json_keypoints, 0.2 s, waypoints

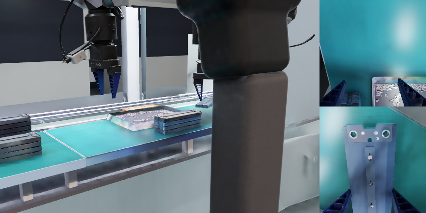R 304 -238 54, 0 0 -100, -88 -47 0, 53. L 261 244 135, 0 -1 -100, 100 0 0, 71. Camera -598 707 298, 77 -60 -21, -61 -79 0
{"right": {"points": [304.3, -238.6, 174.0, 336.2, -221.1, 53.9, 271.7, -255.3, 54.0]}, "left": {"points": [260.8, 244.5, 255.5, 306.3, 243.9, 135.5, 215.3, 243.5, 135.5]}}

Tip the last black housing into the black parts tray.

{"right": {"points": [312.6, -209.5, 176.2, 339.0, -194.7, 56.2, 285.6, -222.8, 56.1]}, "left": {"points": [261.1, 243.4, 255.6, 306.7, 243.5, 135.5, 215.0, 243.5, 135.7]}}
